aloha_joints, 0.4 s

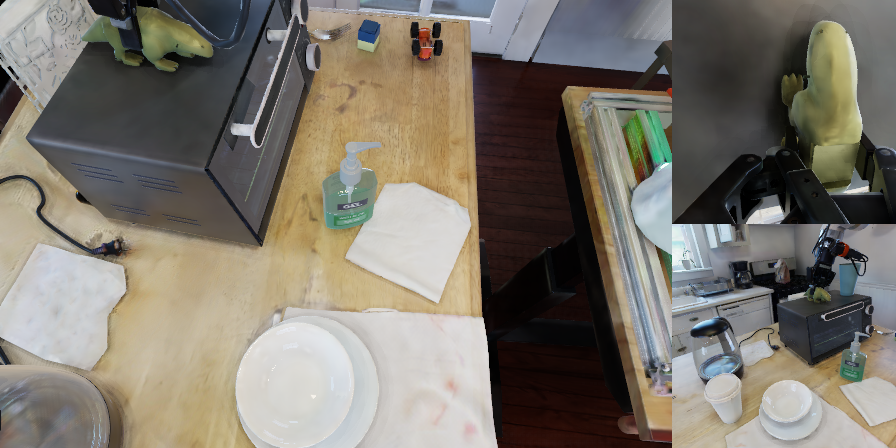R joints -10 38 2 -70 14 110 -4, 753 -55 241, 10 24 -96, 14 96 26, 42. Camera 509 346 574, 2 -46 -89, -100 -7 1
[-0.183, 0.657, 0.043, -1.218, 0.244, 1.923, -0.077, 0.48]

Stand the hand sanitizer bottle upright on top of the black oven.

[-0.184, 0.674, 0.052, -1.205, 0.243, 1.915, -0.083, 0.66]
